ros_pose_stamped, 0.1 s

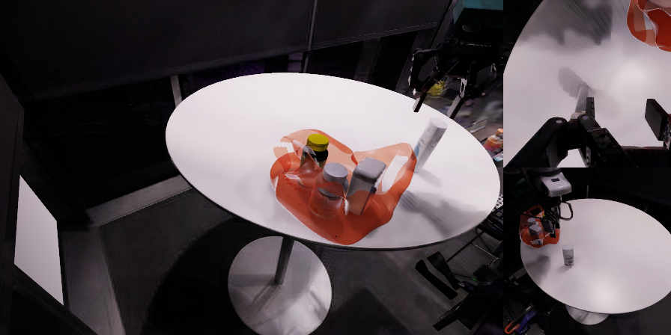R 448 5 166, 0 -2 -100, 82 57 -1, 53. Camera 282 521 350, 64 -44 -63, -54 -84 4
pose: {position: {x: 0.4476, y: 0.0050, z: 0.1662}, orientation: {x: 0.462, y: 0.887, z: -0.009, w: 0.003}}
gripper: {position: 0.0533}

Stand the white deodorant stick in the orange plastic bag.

pose: {position: {x: 0.4483, y: -0.0507, z: 0.1633}, orientation: {x: 0.397, y: 0.918, z: -0.003, w: 0.001}}
gripper: {position: 0.0532}
